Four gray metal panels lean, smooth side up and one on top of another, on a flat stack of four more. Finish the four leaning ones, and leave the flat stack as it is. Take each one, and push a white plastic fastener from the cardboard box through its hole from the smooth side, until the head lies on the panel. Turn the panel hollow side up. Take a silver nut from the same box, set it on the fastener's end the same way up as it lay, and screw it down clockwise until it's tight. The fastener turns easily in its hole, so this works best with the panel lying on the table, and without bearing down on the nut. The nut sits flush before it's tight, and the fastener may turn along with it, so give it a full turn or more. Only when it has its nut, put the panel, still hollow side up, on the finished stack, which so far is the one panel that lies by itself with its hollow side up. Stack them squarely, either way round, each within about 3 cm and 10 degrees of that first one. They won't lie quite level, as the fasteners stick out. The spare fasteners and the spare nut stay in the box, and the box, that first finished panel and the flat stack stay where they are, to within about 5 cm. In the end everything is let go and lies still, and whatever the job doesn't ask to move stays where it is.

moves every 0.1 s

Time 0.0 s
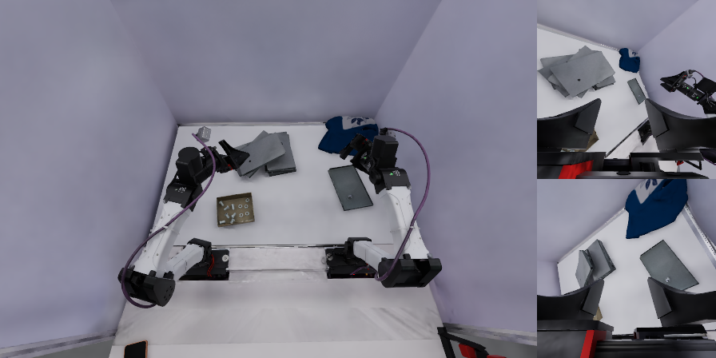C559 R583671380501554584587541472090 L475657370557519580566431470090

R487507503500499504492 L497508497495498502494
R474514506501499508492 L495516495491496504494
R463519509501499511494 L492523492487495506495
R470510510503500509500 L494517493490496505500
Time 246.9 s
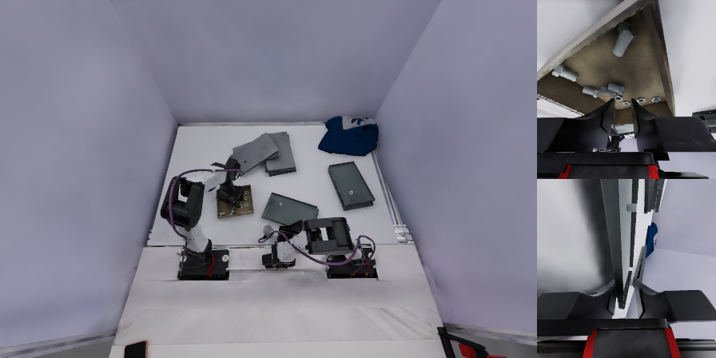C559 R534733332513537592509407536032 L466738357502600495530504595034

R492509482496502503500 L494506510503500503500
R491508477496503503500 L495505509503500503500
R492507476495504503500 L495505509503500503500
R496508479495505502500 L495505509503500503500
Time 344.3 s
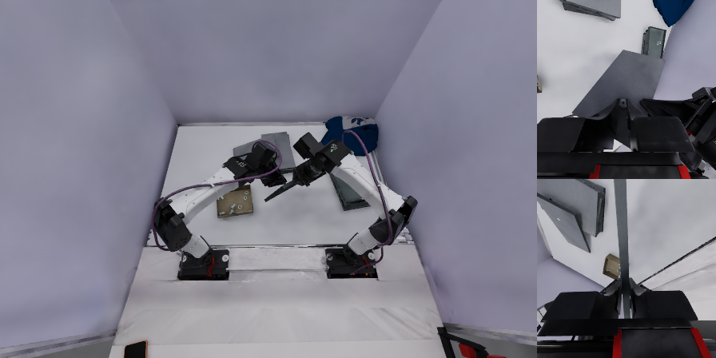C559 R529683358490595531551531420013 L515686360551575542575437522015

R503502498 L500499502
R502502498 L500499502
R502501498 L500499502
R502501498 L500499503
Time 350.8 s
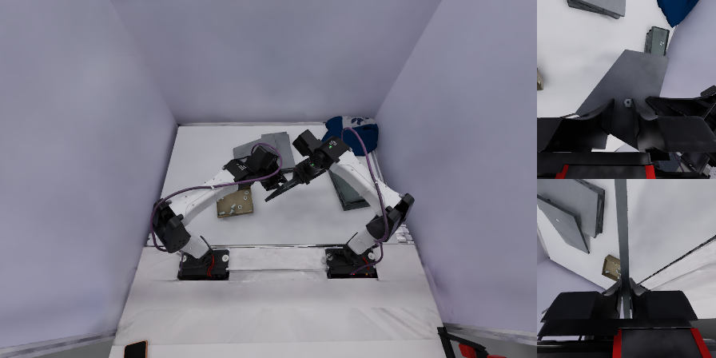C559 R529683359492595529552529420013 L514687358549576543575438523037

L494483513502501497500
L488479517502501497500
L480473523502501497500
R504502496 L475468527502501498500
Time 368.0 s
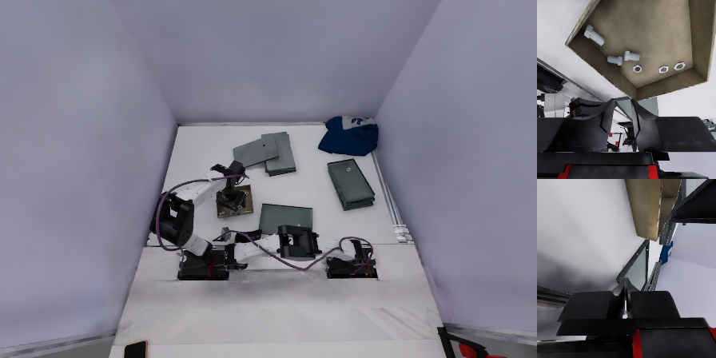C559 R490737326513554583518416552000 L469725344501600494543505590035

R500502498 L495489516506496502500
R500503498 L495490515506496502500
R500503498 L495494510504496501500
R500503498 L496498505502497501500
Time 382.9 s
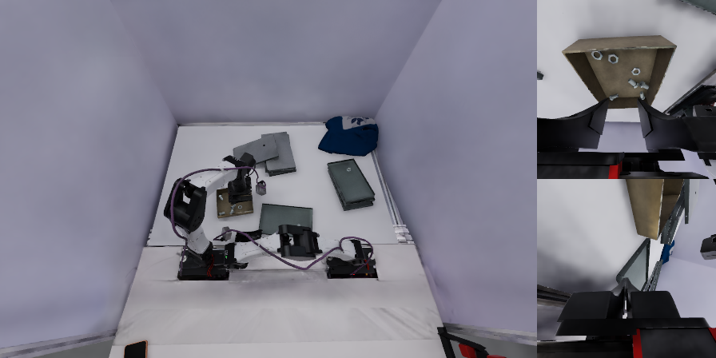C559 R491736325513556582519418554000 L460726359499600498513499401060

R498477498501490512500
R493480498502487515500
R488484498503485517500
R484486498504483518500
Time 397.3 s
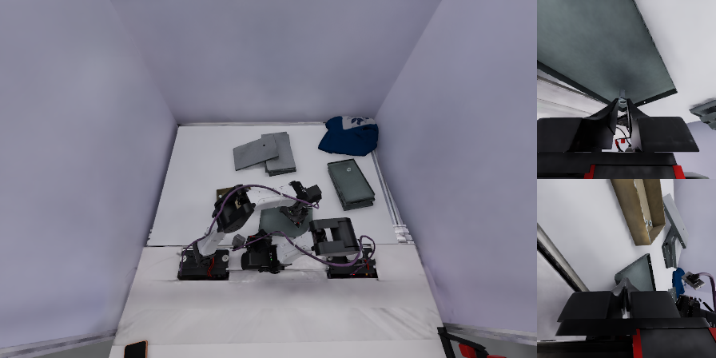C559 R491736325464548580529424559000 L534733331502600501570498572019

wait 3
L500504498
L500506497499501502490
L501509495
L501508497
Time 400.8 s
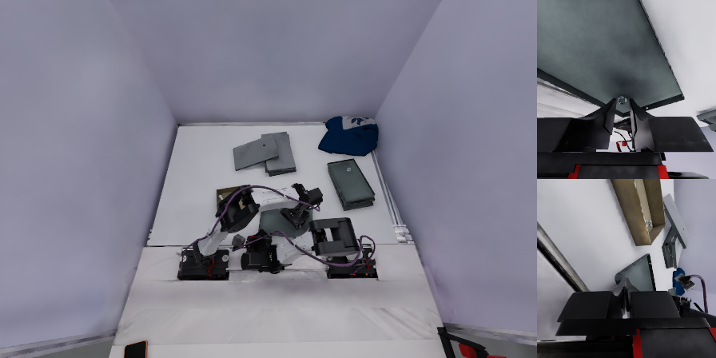C559 R491736325464549580529425559000 L534737330499600500571501571028

hold
hold
hold
hold
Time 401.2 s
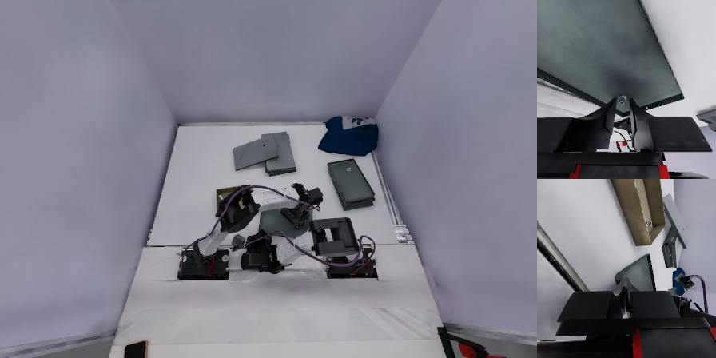C559 R491736325464549580529425559000 L535737330499600499571501571028

hold
L500500500500499500472
L500500500500500500472
L500500500500499500483
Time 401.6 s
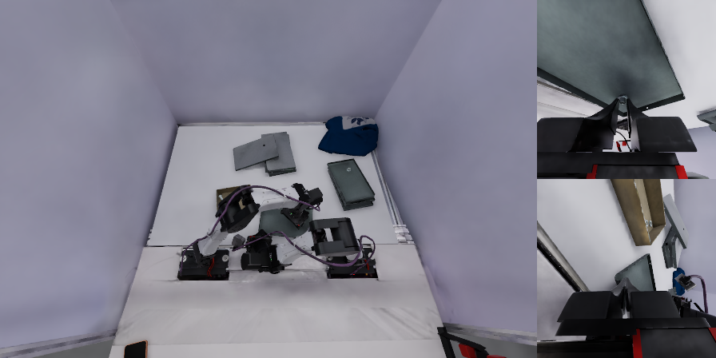C559 R491736325464549579529425559000 L534737330499600499571501571017

L500500501500500500484
L500500501500499500484
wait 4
L500500501500500500514
L500500501500500500510
L500500501500500500509
hold
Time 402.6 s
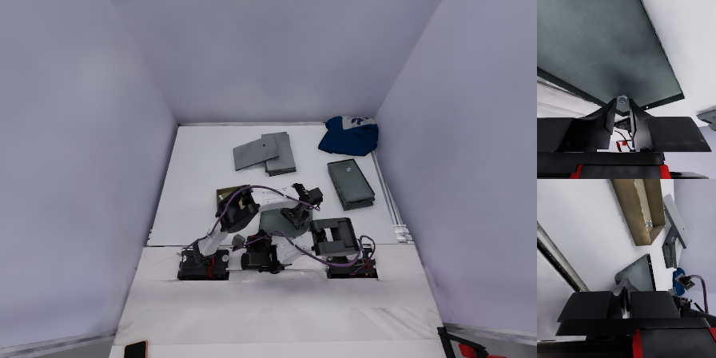C559 R491736325464549579529425559000 L535737330499600499571501571027

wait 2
L499502501
L499504501
L499503501
L499503501
L498503501
L498503500
L498503501
L498503500500500501473
L498503500500500502473
L498503500500499502484
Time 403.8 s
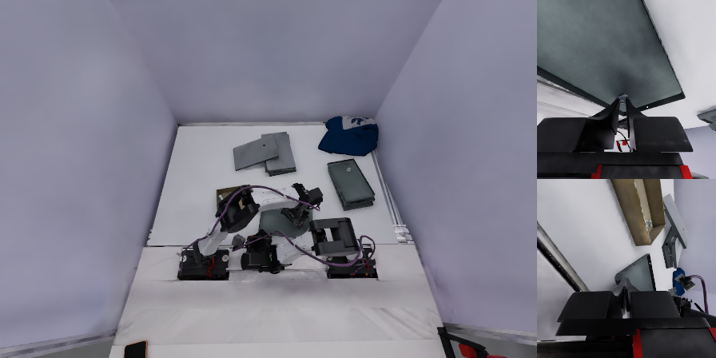C559 R491736325464549579529425559000 L535737329499600499571501570014

L498504501500499502487
L499503501500500501487
L499503501500500501487
L499503501
L500503501
L500503501
L499503500
L498503500
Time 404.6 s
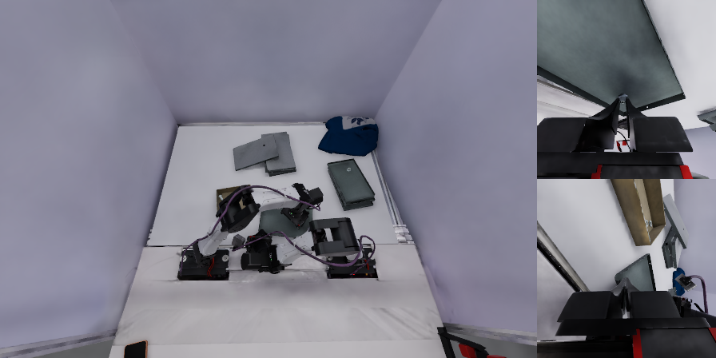C559 R491736325464549579529425559000 L535737329499600498571502570014

L498503500
L498503500
L498503500
L498503500500500501523
L498503500500500501523
L498503500500500501521
hold
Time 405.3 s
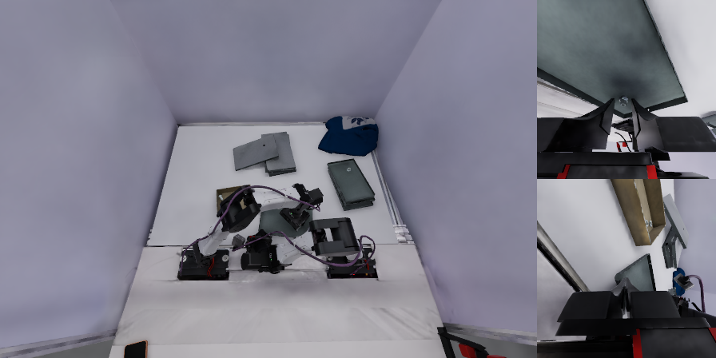C559 R491736325464549579529425559000 L534738329497600498571503570035

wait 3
L499498501
L497498503501499499500
L497498503
L498498501
L498498501
L498498501
L498498501
L498498501
L498498501
L498498501
L498498501
L498498501
L498498501
L498498501
L498498501
L496497502
L495496504501498499500
L495497504
L495497503
L496496503
L495496503
L495496503
L495496503501499500495
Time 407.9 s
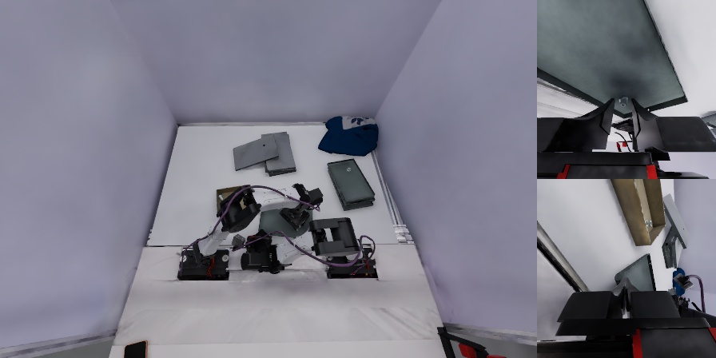C559 R491736325464549579529425559000 L534738329498600498571503570035

L496496503501499500495
L495496503501499500495
L496496503
L496496502
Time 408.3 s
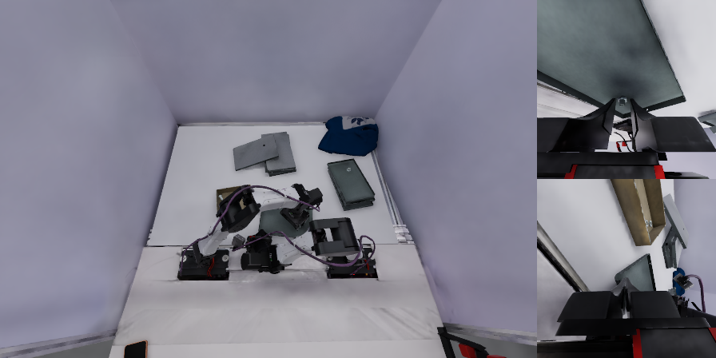C559 R491736325464549579529425559000 L534738330499600499571502571031

L496496502
L496496502
L496496502
L497497501
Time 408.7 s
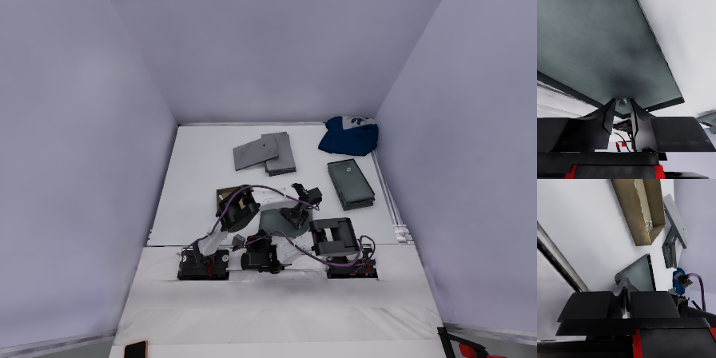C559 R491736325464549579529425559000 L534738331499600499570502571031

L498497500
L499497498
L500497497
L501497497
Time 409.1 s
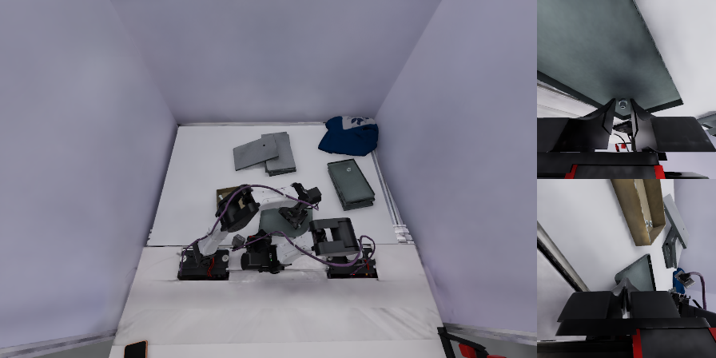C559 R491736325464549579529425559000 L533738331497600500570502571031

L502497497
L504497497
L505497498
L505497498
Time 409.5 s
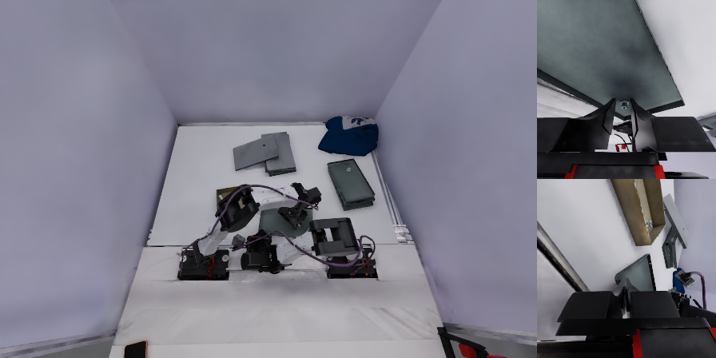C559 R491736325464549579529425559000 L532738331496600500570503571031

L505497499
L505497499
L505498499
L504499499
L504499500
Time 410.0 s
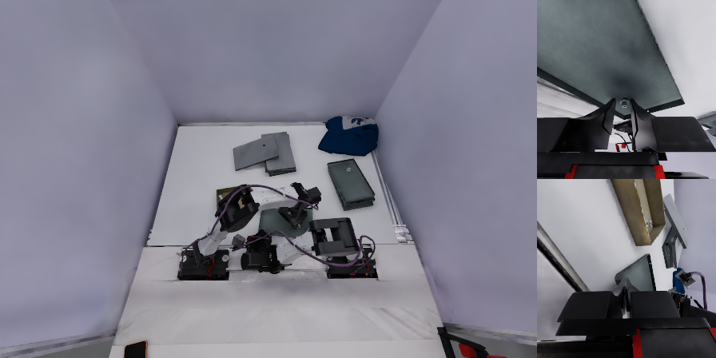C559 R491736325464549579529425559000 L532737331497600499570503571031

L504499501
L503499501
L503499501
L503499501
L502500501
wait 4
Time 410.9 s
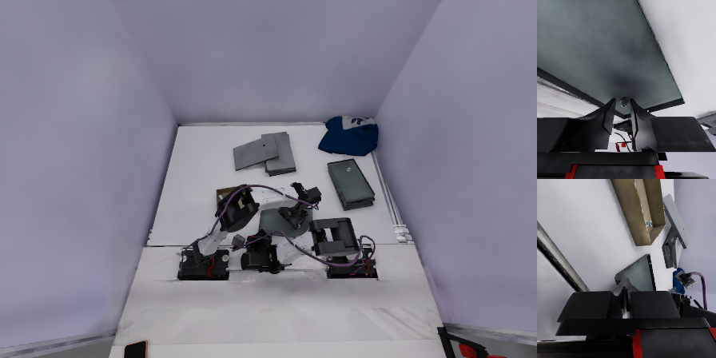C559 R491736325463549579529425559000 L532737331497600499570503571031

L501500500500500500470
L500500500500500500470
L500500500500500500481
L500500501500499500482
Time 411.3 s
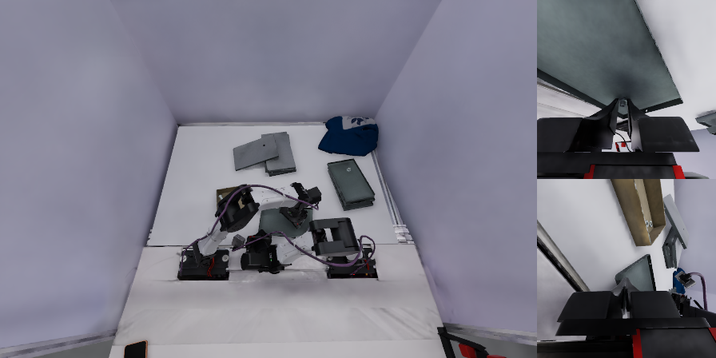C559 R491736325463549579529425559000 L533737331498600499570502571019

L500500500500499500482
L500500500500500500482
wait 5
L500501500
L500503500
L499504500
L499506500500508500490
L499508500500516500490
L500509500500524500490
L501510500499529500490
L501512500499532501490
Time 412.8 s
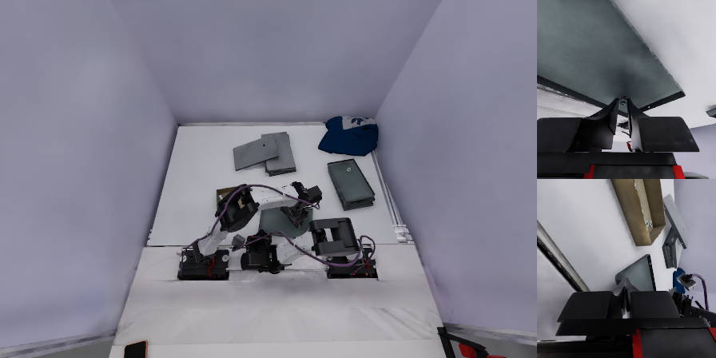C559 R491736325463549579529425559000 L533736331500600500581500558019

L501516500499533502490
L500520500499533503490
L500520500499533503490
L500520499499533503490
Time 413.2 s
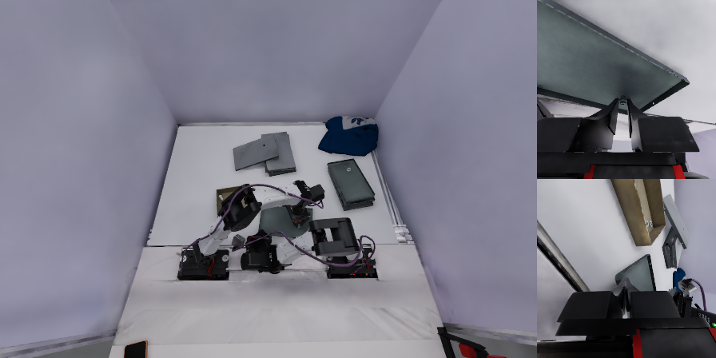C559 R491736325463549579529425559000 L534737331500600500594500533019

L500519499499533502490
L500517499499534502490
L499516500499534502490
L499518500500534503490
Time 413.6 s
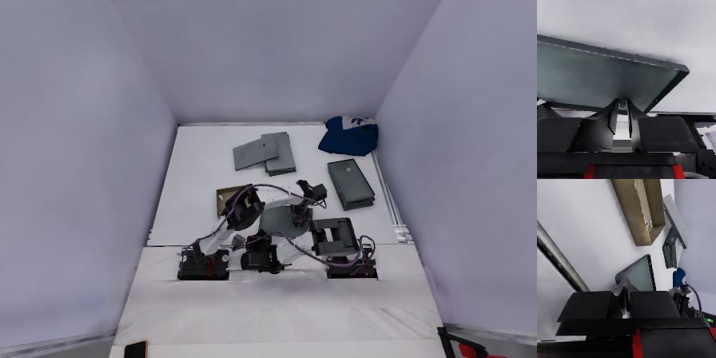C559 R491736325463549579529425559000 L534738331501600499600500506019

L499517500500534503490
L499519500501534503490
L498519500501534503490
L498518500501534503490
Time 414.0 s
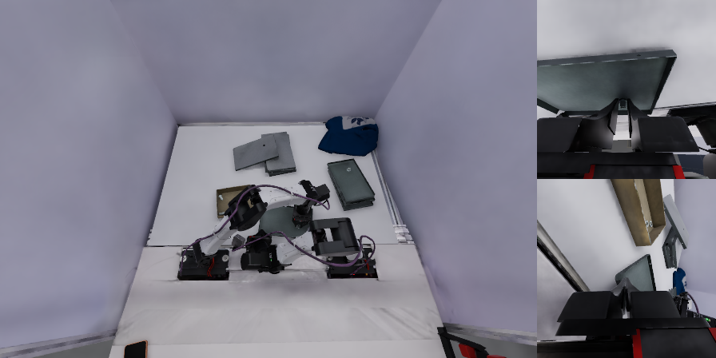C559 R491736325463549579529425559000 L535738331501600499598498478019

L498520500501535504490
L498520500501535504490
L498520500501535504490
L497520500501535504490
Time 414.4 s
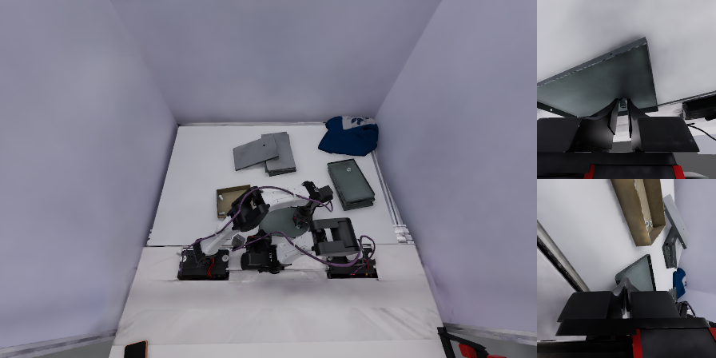C559 R491736325463549579529425559000 L536738331502600498587498451019

L497520500501535504490
L497520500501535504490
L497520500501535504490
L496521500501535505490
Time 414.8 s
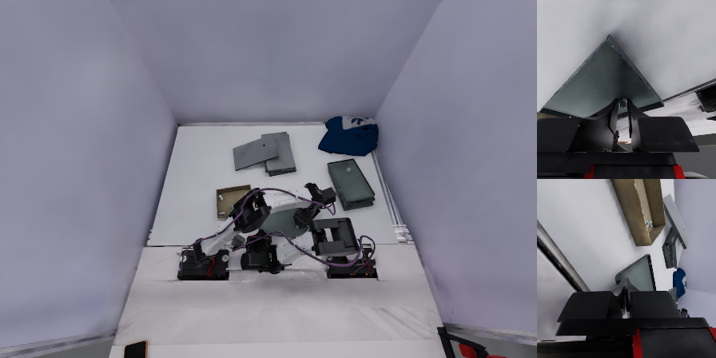C559 R491736325463549579529425559000 L536738331502600498570497429019

L496522500501535505490
L496522500501535505490
L496522500501535505490
L496522500501536505490
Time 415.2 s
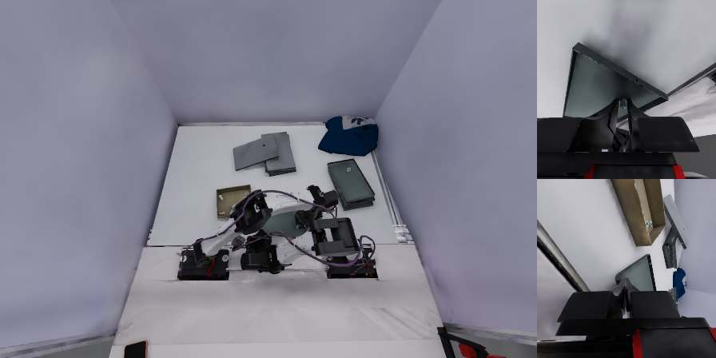C559 R491736325463549579529425559000 L537738330502600498547498412019

L495522500501536505490
L495522500501536505490
L495522501501535505490
L495521501501535505490
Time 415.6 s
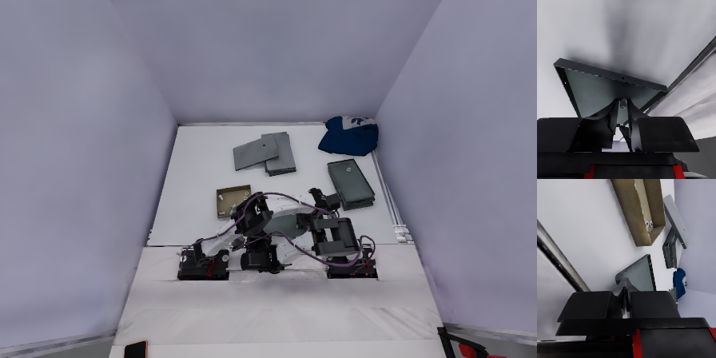C559 R491736325463549579529425560000 L537738329502600498520498402019

L495521501501536505490
L494520501502536505490
L494520501502536505490
L494520501502536504490
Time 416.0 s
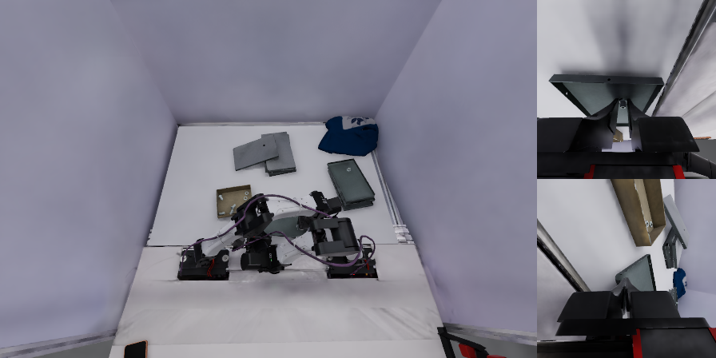C559 R491736325463549579529425560000 L537738329501600498493498400019

L494520501502536504490
R502501501 L494519502501537504490
R502501501 L494519502501537504490
R502501501 L494518502501537504490
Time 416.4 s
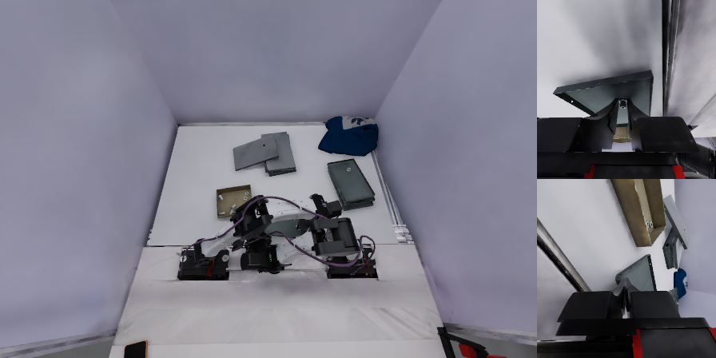C559 R490736324463549579529425560000 L536738328501600498466499406019

R503501501 L495517503502538504490
R503501501 L495516503502539504490
R503501502 L495515503502538504490
R503501502 L495514503502539503490
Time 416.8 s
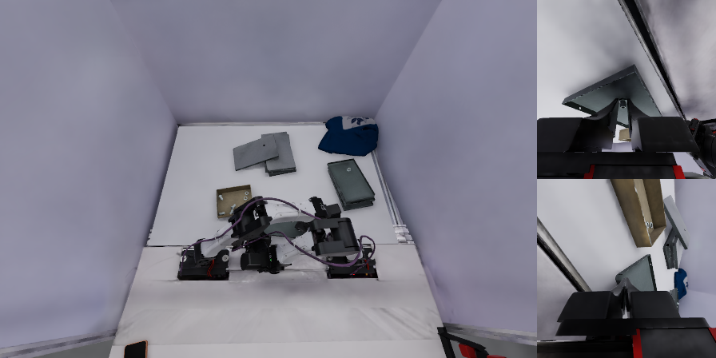C559 R490736324462549579529426560000 L536738328500600498441499419019

R503501502 L495516504502538503490
R504501502 L495516504502539503490
R504501502 L495516504502538503490
R504501502 L495515504502538503490
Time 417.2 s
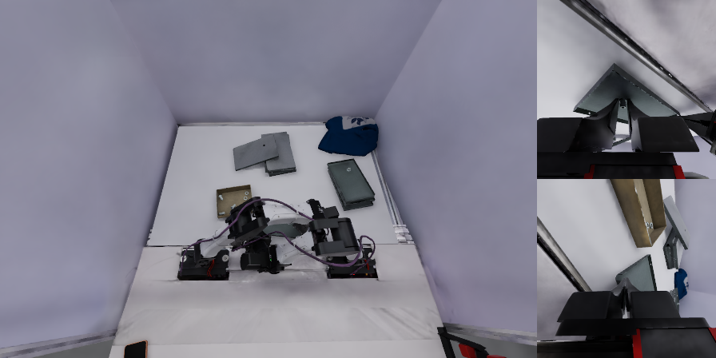C559 R490735324462549579530426560000 L535738327501600498420499441019

R504501502 L496514504502537503490
R504501502 L496513504502537503490
R504501502 L496515504502537503490
R504501502 L496514504503537503490
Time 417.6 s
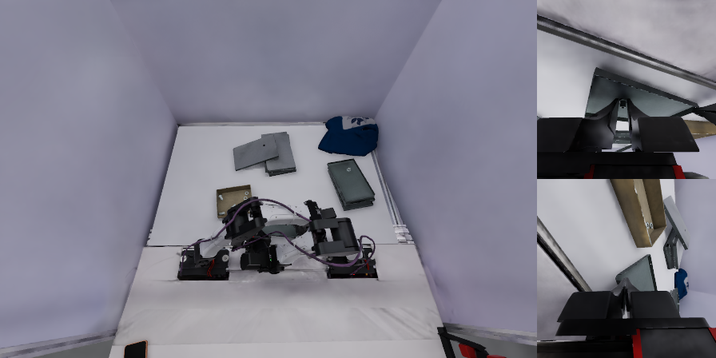C559 R490735324462549579530426560000 L534738327500600497406499466019

R504501502 L497514503503538502490
R504501502 L497514503503538502490
R505501502 L497513504503538502490
R505501502 L497515504502537503490
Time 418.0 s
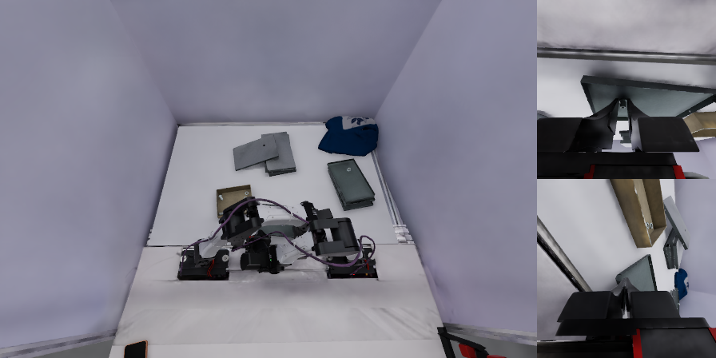C559 R490735324462549579530426560000 L534738327500600498400500495019

R505501502 L498515503502537502490
R505501502 L499515503502528502490
R505501502 L499514503502521502490
R505501502 L500515503501514502490
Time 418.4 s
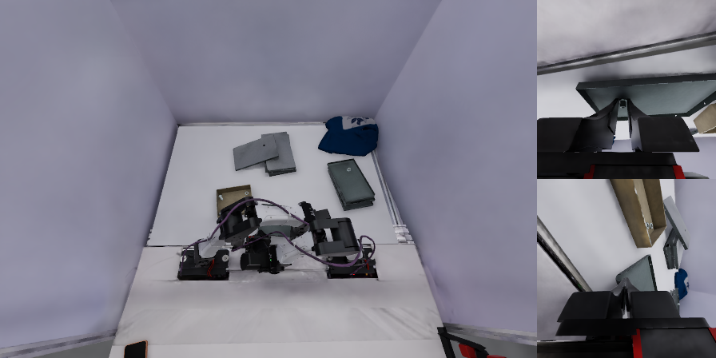C559 R490735324462549579530426560000 L533738327499600499401499514019

R505501502 L500515503501511502490
R505501502 L500500500500500500490
R505501502 L500500500500500500490
R505501502
R504501502
R504501502
R504501502
R504501502
R504502502
R504502501
R504502501
R504502501
R503502501
R504502501 L500500500500500500526
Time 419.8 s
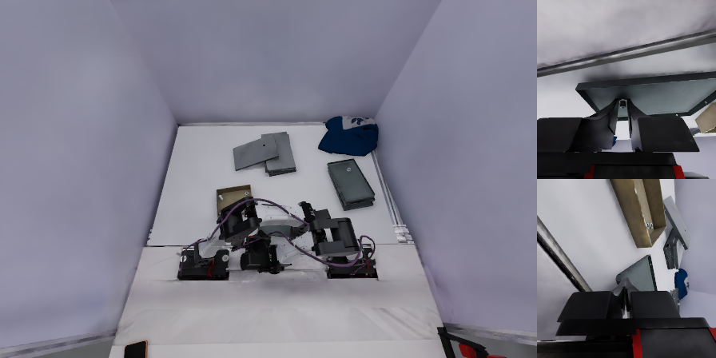C559 R490735324462549579530426560000 L533738327499600499401499516019

R504502501 L500500500500500500526
R504502501 L501494505500500501524
R504502501 L503489508
R504502501 L503490508500478501500
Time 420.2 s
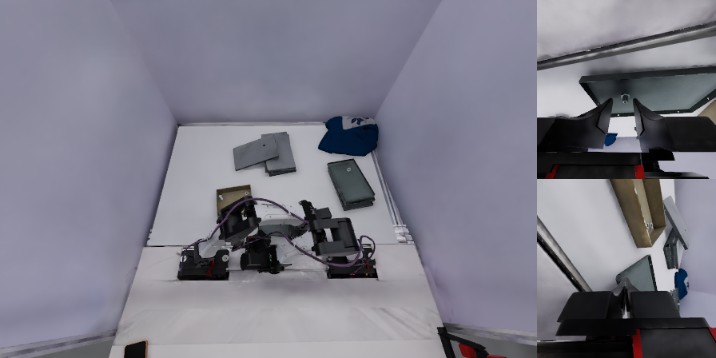C559 R490735324462549579530426560000 L536735329501600500401501514043

R504502501 L498496505499456502500
R504502501 L492504499498436505500
R504502501 L488514496496425507500
R504502501 L485517495495420508500
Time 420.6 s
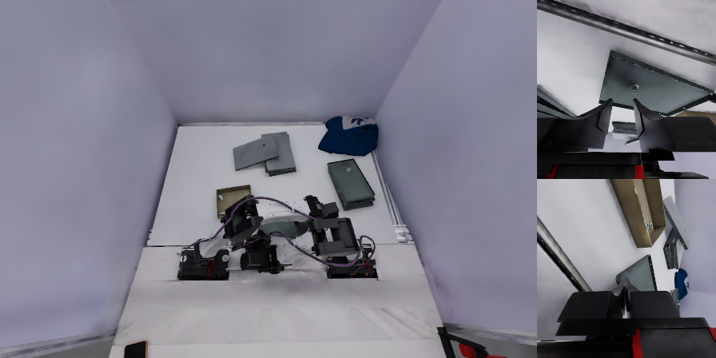C559 R490735324462549579530426560000 L539732331505600502407505463043

R504502501 L484516495495417507500
R504502501 L484513494495416506500
R504502501 L485511496496414506500
R504502501 L486512496495414506500
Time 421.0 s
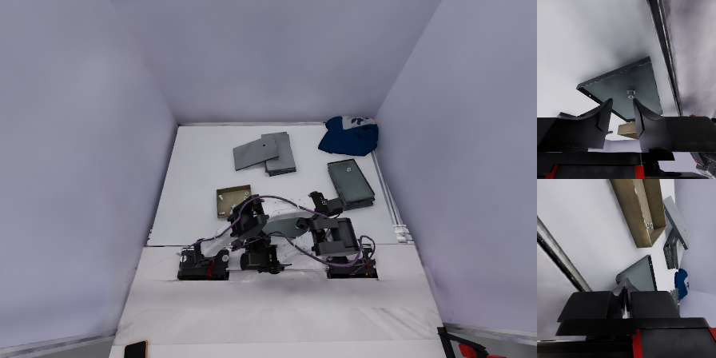C559 R490735324462549579530426560000 L537732331504600502459503409043

R504502501 L488512494495414506500
R504502501 L489513493495415506500
R504502501 L491512492495415505500
R504502501 L493512492496415505500
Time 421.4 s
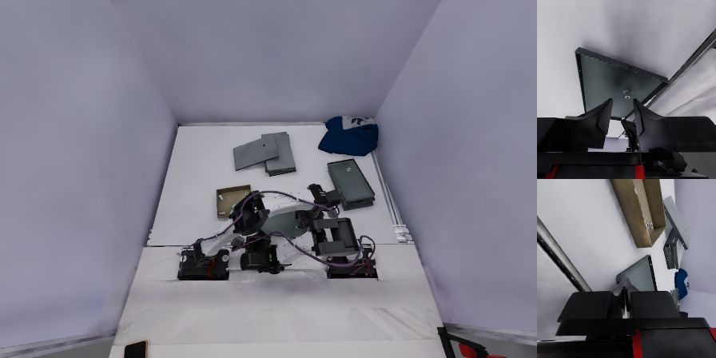C559 R490735324462549579530426560000 L535732332502600501536500407043

R504502501 L494511493496415504500
R504502501 L495512493496415504500
R504502501 L494510493496415503500
R504502501 L500503497499437501500
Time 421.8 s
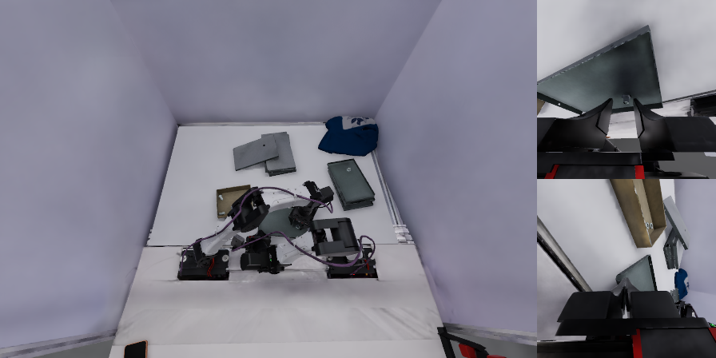C559 R490735324462549579530426560000 L532737330495600499591503458043

R504502501 L505496501500460499500
R504502501 L508495502501479497500
R503502501 L505500500500489498500
R504502501 L503500500500493498500
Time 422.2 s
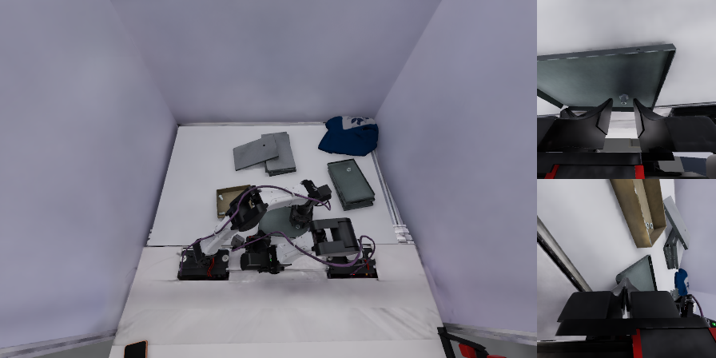C559 R490735324462549579530426560000 L534736331497600499598503480043

R504502501 L501500499500496499500
R504502501 L499500498499497500500
R504502501 L498500498
R504502501 L498500498
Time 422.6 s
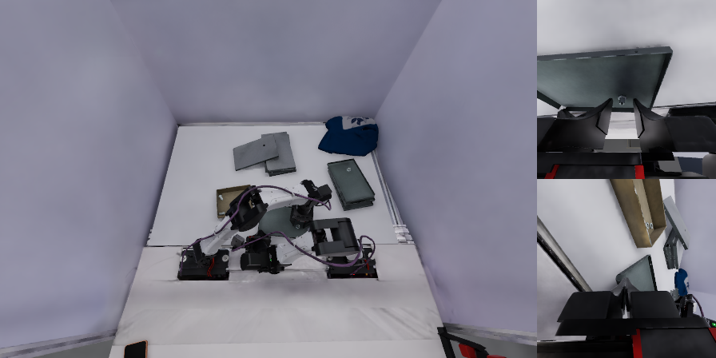C559 R490735324462549579530426560000 L535736331498600499598502482043

R504502501 L498500498
R504502501 L498500498
R504502501 L497500499
R504502501 L497500499
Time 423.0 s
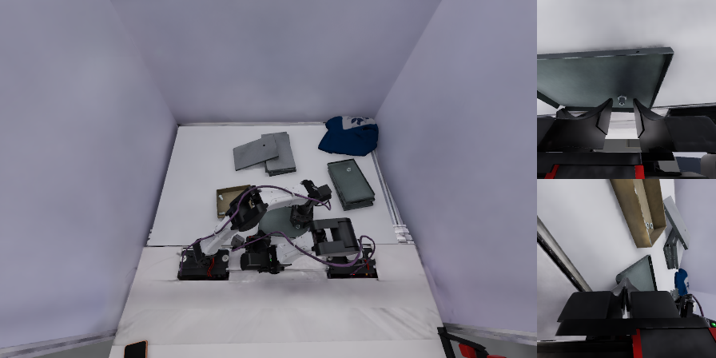C559 R490735324462549579530426560000 L535736331498600499599502483043

R504502501 L497500499
R504502501
R504502501
R504502501
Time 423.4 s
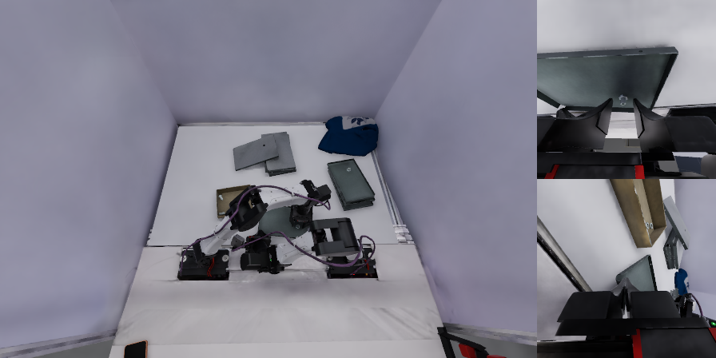C559 R490735324462549579530426560000 L534736331497600499599502484043

R504502501
R504502501
R504502501
R504502501
R504502501 L500502498
R504502501 L500503497
R504502501 L500506498500501501491
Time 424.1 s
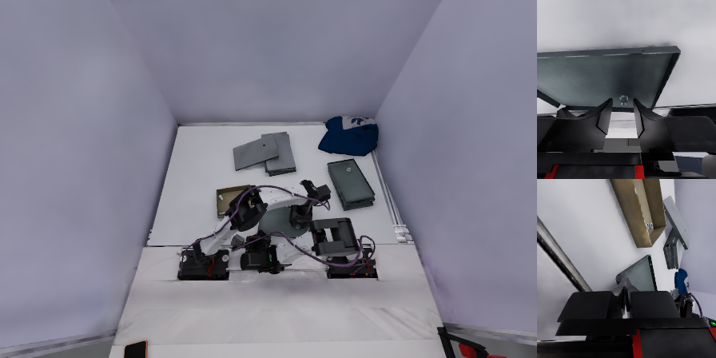C559 R490735324462549579530426560000 L534737330497600498599503484042

R504502501 L501508499500500502491
R504502501 L502509500500500502493
R504502501 L502509500
R504502501 L503508500
R504502501 L503508500
R504502501 L503508500
R504502501 L503508500
R504502501 L504508500
R504502501 L503508501
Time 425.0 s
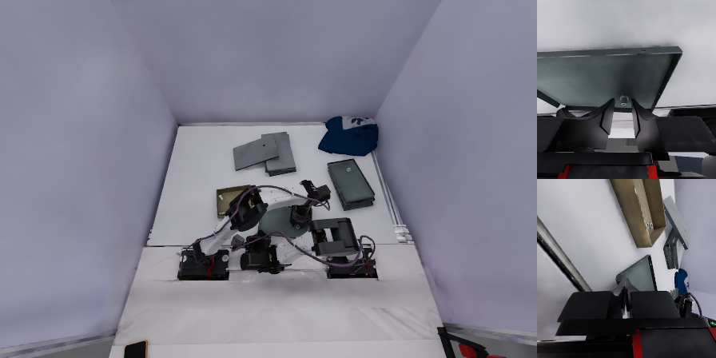C559 R490735324462549579530426560000 L534737330497600498599503484035

R504502501 L502508501
R504502501 L501507500
R504502501 L500504500
R504502501 L499504500
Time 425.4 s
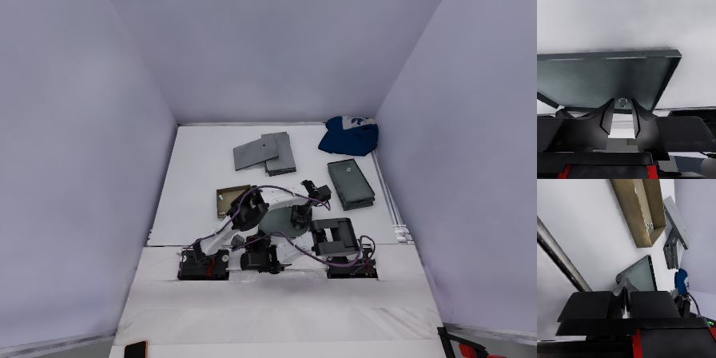C559 R490735324462549579530426560000 L534738331496600498599504484035

R503502501 L499504500
R504502501 L499504500
R504502501 L499504500
R504502501 L499504500
R504502501 L499504500
R503502501 L499503500
R504502501 L499503500500500500465
R504502501 L499503500500500500465
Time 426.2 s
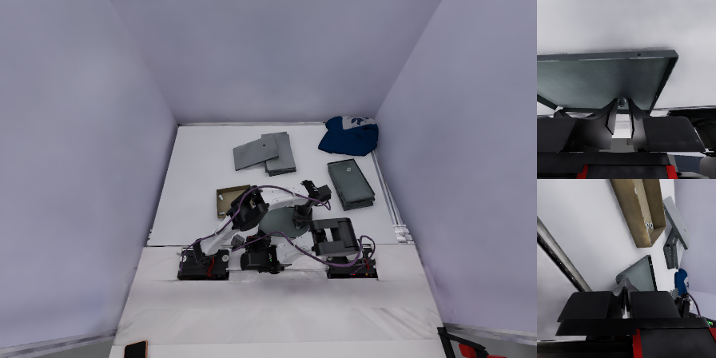C559 R490735324462549579530426560000 L535738330497600498599503485021

R504502501 L498503501500501501478
R503502501 L498502500500501501482
R503502501 L498502500500501501482
R503502501 L498502500500501501482
R503502501 L498500500
R503502501 L498498500
R503502501 L499498500500512500490
R503502501 L499497500500524500490
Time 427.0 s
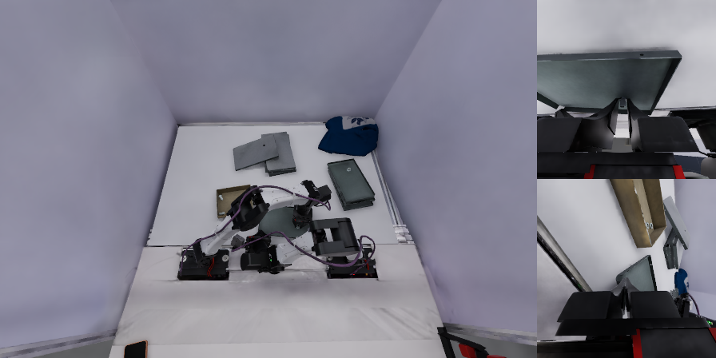C559 R490735324462549579530426560000 L534738330496600497598503482019

R503502501 L499497500499534500490
R503502501 L499496500500541500490
R503502501 L499497499500544500490
R503502501 L499496499500546500490
